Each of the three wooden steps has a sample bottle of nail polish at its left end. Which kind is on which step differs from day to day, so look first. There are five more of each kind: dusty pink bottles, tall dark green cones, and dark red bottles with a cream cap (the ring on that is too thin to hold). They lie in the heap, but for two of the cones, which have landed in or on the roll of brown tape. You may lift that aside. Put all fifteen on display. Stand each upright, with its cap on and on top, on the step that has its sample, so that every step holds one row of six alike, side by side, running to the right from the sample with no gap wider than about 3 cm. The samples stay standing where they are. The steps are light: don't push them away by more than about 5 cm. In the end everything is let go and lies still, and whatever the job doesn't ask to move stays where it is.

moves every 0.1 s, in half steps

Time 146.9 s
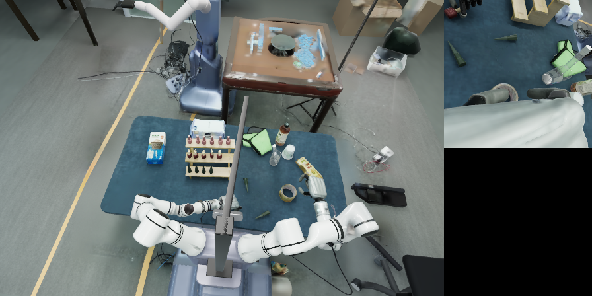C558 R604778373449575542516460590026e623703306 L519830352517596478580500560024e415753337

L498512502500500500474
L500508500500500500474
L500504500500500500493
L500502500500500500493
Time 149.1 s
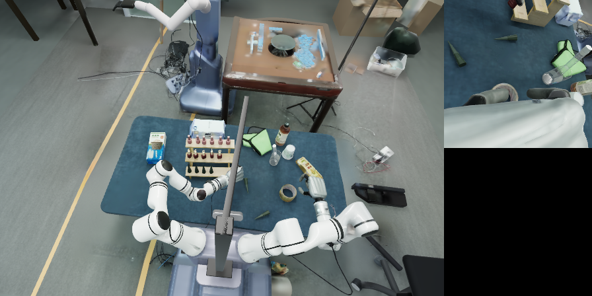C558 R604778373449575542516460590026e623703306 L518801403480574564590488542012e439725365

L489436593556496532493
L481450595553496536493
L475462598553496538493
L476488580538496531493
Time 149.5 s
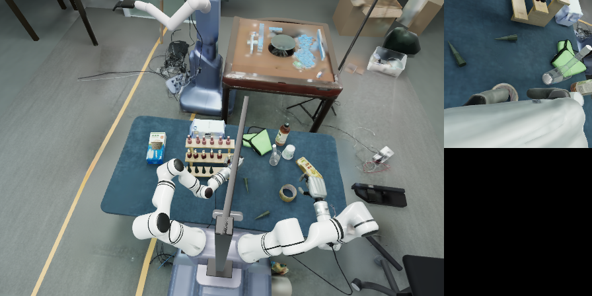C558 R604778373449575542516460590026e623703306 L514792423463538585591496542012e451723366

L479504563524498522493
L492520531511500513493
L499528510504500504493
L506524496
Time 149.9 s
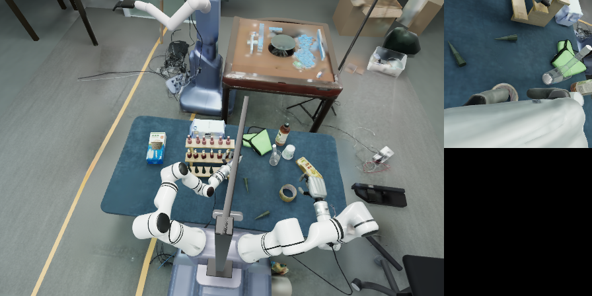C558 R604778373449575542516460590026e623703306 L511796430459528587591500542012e454726364

L502516496
L502506498
hold
hold
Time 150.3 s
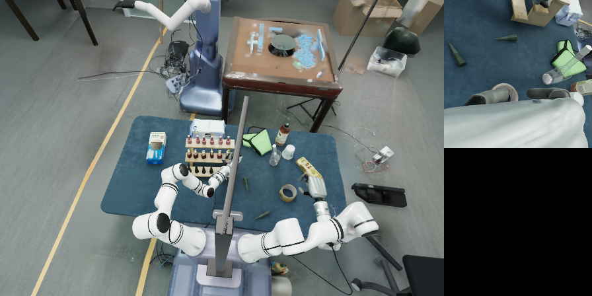C558 R604778373449575542516460590026e623703306 L512797430459528587591499542012e454728364

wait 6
L500502498500500500518
L500502498500500500518
L500502498500500500514
L500496502502500500505
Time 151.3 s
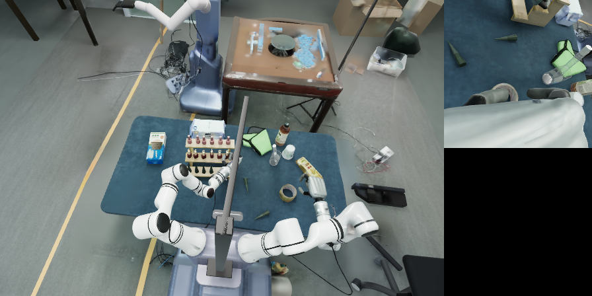C558 R604778373449575542516460590026e623703306 L512797429460528587591500542020e454728363

L500496504
L500496502
hold
R492504493 L505490492
R485508485500498498500 L507484486
R461522461501486486500 L507468462493500487500
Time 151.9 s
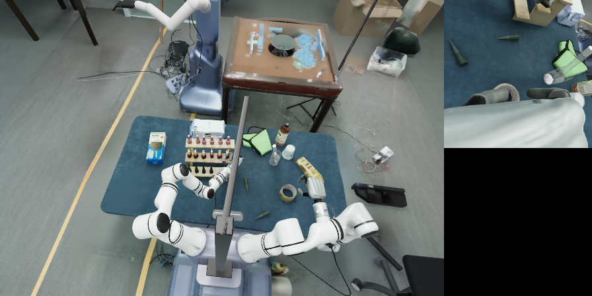C558 R602779371451577541512459591026e624705305 L513795426460529587591499542021e453727364

R444534442502476474500 L500454442486498475500
R433546431505468458500 L472458442480492452508
R431550429510464445500 L444468448473488436508
R425558432512468443500 L411472459473484434506
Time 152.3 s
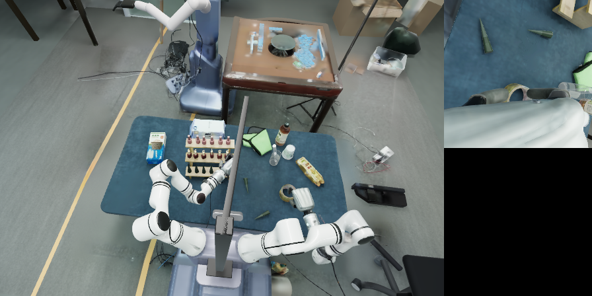C558 R590788358473589537476457587026e624716302 L506788414472557577583475549026e439724365

R422566438512474441500 L396470464475482436500
R421576454511480439500 L380470471478480442500
R420584466509484436500 L376468475480478448500
R421588484501488438500 L371466480482478452500
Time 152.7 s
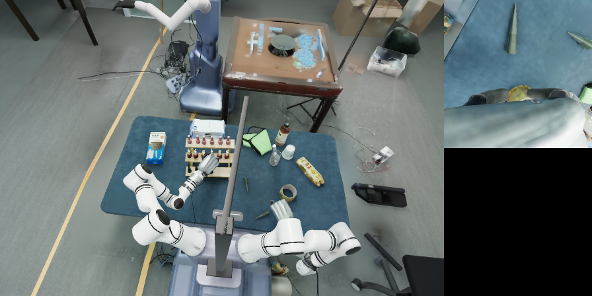C558 R576804350514589543445471578026e619735296 L483783408491578562559454566026e414723357

R420592496495492437500 L371464480484478453500
R432588503488496445500 L371462480485476455500
R438586503485498455500 L373460476483476455500
R462562501490500475500 L376454473483476455500
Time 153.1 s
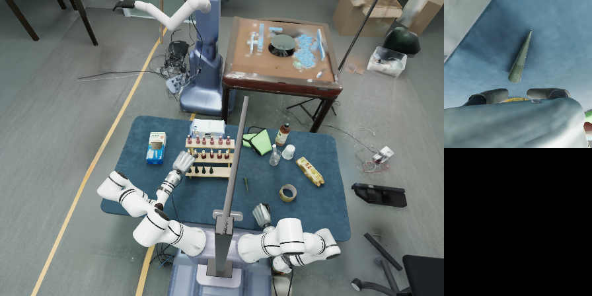C558 R564820350545580538436499577026e609751294 L458775403511585551529448580026e396714344

R474540498494502494500 L378452469484476453500
R494518500 L389450462482476448500
R496506500 L393448454480476446500
L410448449485480457500
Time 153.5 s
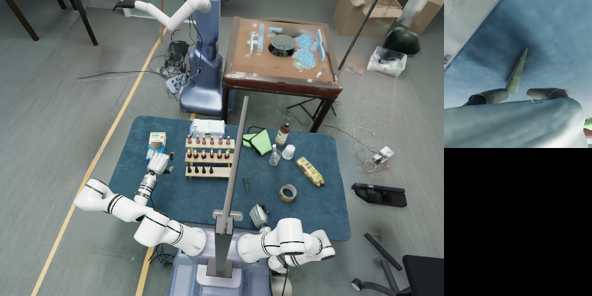C558 R562824350547580537437502577026e606754294 L436764394537582543495455589026e386701330

L422452446490484469500
L453466458495492484500
L472480474498498496500
L493490487
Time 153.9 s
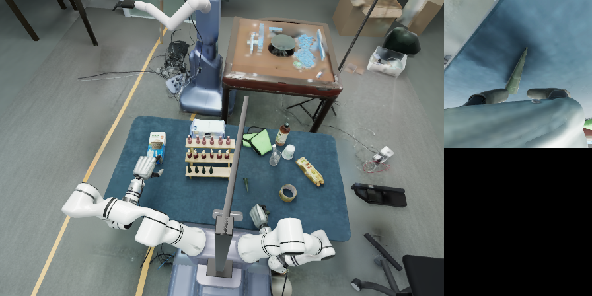C558 R562824350547580537437502577026e606754294 L428758387544579542486460590026e385692322

L494496496
hold
hold
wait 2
R494512494
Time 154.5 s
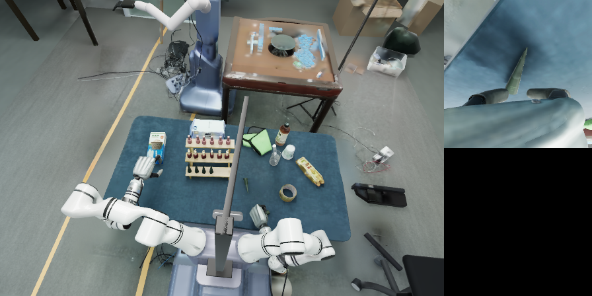C558 R562824350547580537437502578026e606755294 L427758387544579542486460590026e385692322

R491524489
R493532489
R496534494
R500526498
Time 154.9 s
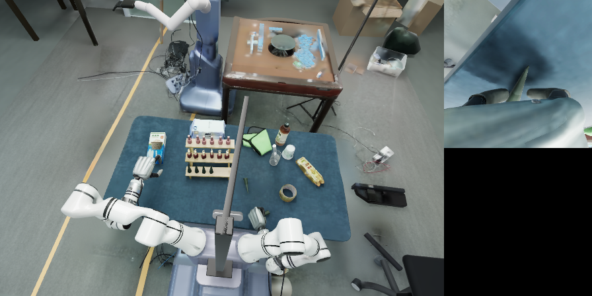C558 R561830348547580536437502578026e603758292 L427758387544579542486460590026e385692322

R502518500
R502510500500498500471
R500506500500498498471
R500504500500498498490
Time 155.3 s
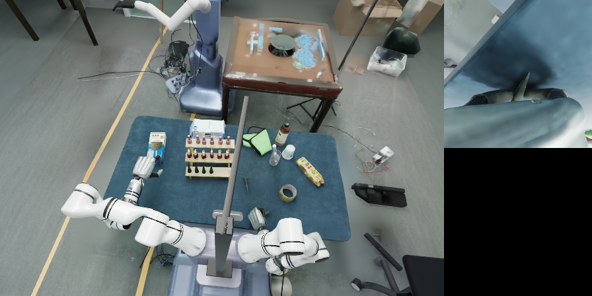C558 R561832348547580536437502578015e602759292 L427758387544579542486460590026e385692322

R500502500500500500490
R500502500500500500490
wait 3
R498492500
R496482500
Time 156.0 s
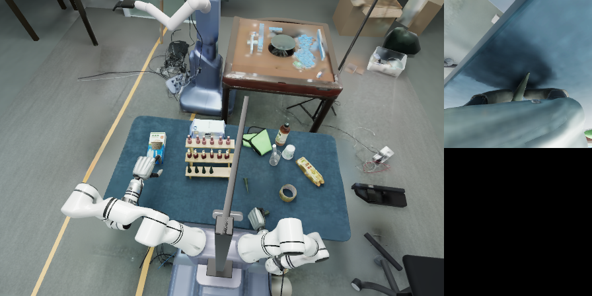C558 R561831348547580536437502578014e602758293 L427758387544579542486460590026e385692322

R483462517501500514490
R470450532500500528490
R450452556498498550490
R434462571495496566490
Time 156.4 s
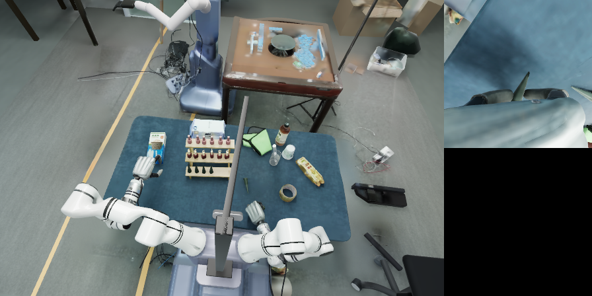C558 R552823355522591534439486578014e606754299 L427758387544579542486460590026e385692322

R431464585493496564490
R429464587491498562490
R429460591489500561490
R431460593488500557490
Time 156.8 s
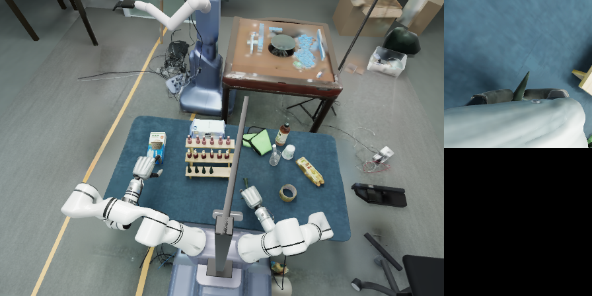C558 R537816372477594525451466580014e606749313 L427758387544579542486460590026e385692322

R429458595486504553490
R427458593484504553490
R419458590482506555490
R419462592480508551490
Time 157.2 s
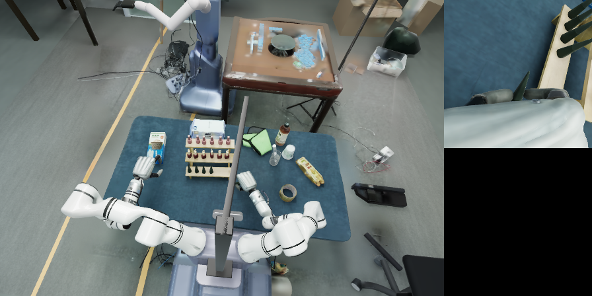C558 R521809390442580515470462587014e601748323 L427758387544579542486460590026e385692322

R413466588478512550490
R413472586476514550490
R418486574477512544490
R427496565479512537490
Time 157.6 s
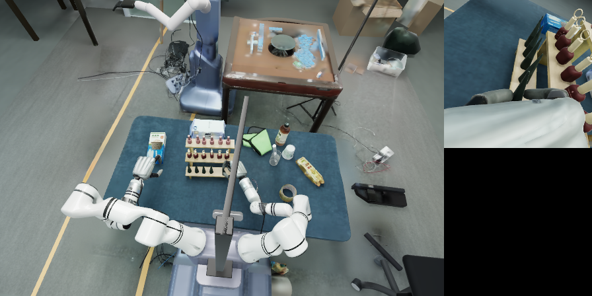C558 R505804406419558510491471595014e589752331 L427758387544579542486460590026e385692322

R451512544484508523490
R468520526491506511490
R489522513
R494514506
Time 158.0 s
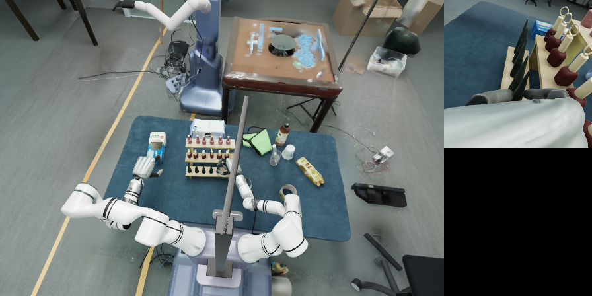C558 R499808410415551510497476597014e581755332 L427758387544579542486460590026e385692322

R500506504e491494511
Re495492512
hold
R506498504
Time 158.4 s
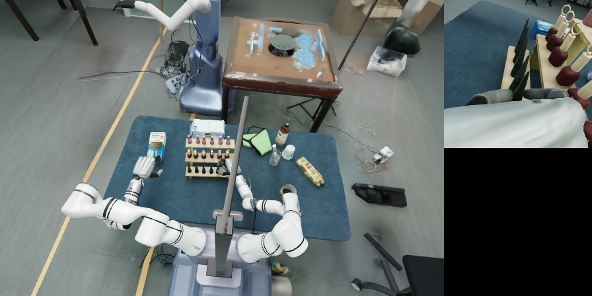C558 R498809410415551509496477597014e580754334 L427758387544579542486460590026e385692322

R506498504
R504498502
hold
hold
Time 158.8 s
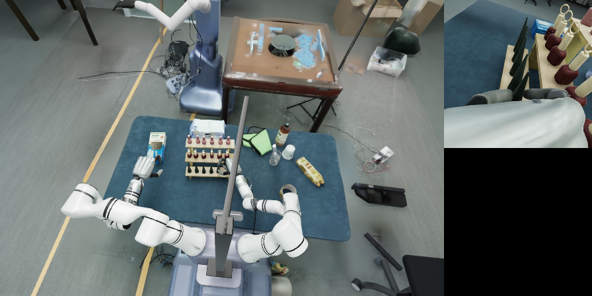C558 R499808411415552510497476597014e580754334 L427758387544579542486460590026e385692322

hold
R500502498
R500504498
R500508498
R500508498
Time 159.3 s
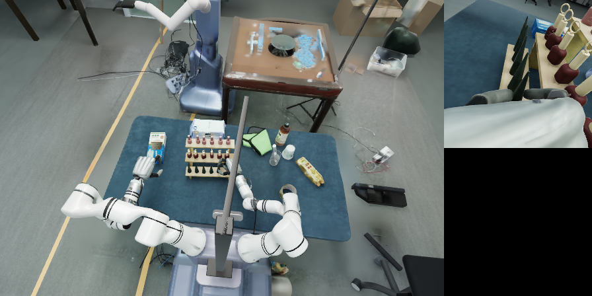C558 R499809411415552510496476597014e580754334 L427758387544579542486460590027e385692322

R498508496
R500508498e491494511
R500510498e489492513
R500508500
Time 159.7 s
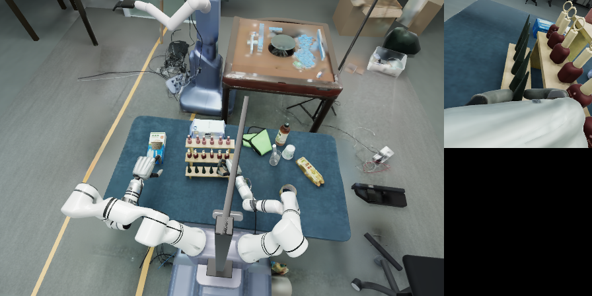C558 R499810410415551510496476597014e579753335 L427758387544579542486460590027e385692322

R502508500
R500508500
R500500500
hold
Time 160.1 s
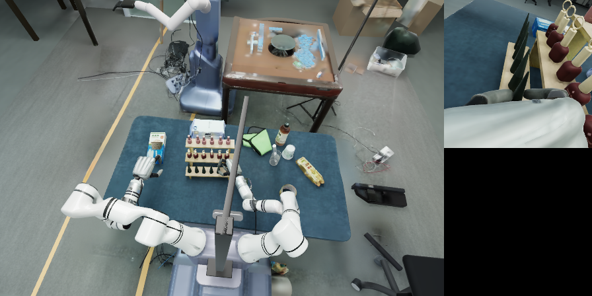C558 R499811411415552510496475597014e579753335 L427758387544579542486460590027e385692322

hold
hold
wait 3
R500500500502500500516
R500500500502500500516
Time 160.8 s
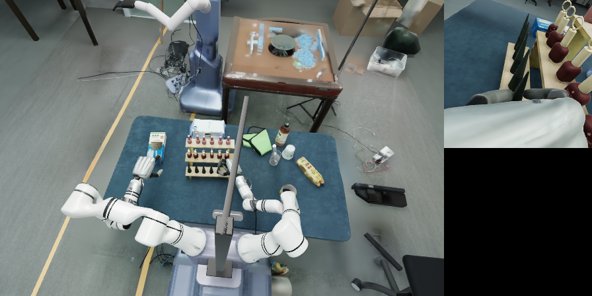C558 R499810411415551510496475597017e579753335 L427758387544579542486460590027e385692322

R500502500500500500512
hold
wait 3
R506492500
R514482501
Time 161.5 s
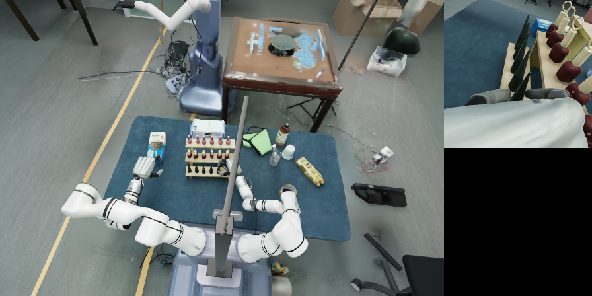C558 R500810411415552510496476597020e581752335 L427758387544579542486460590027e385692322

R539470489509490489500
R560464474518478477500
R567482465533466462500
R561504458542458451500
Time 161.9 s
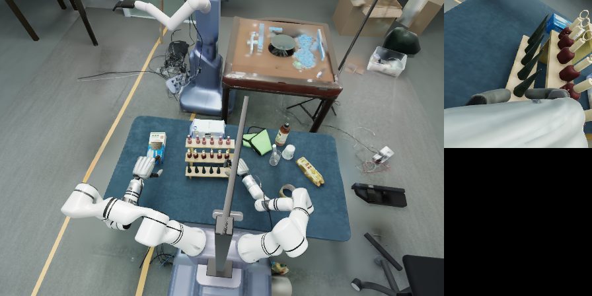C558 R510805405425566505474463589020e592745336 L427758387544579542486460590027e385692322

R559522456546458443506
R567526465551462442506
R566528473551466442500
R566528479553470442500
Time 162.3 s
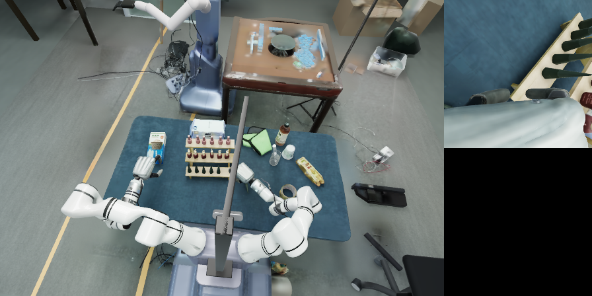C558 R522810398455588517435455561023e597740336 L427758387544579542486460590027e385692322

R563526483553472442500
R561528483553474442500
R556526482553478442500
R554528480553480440500
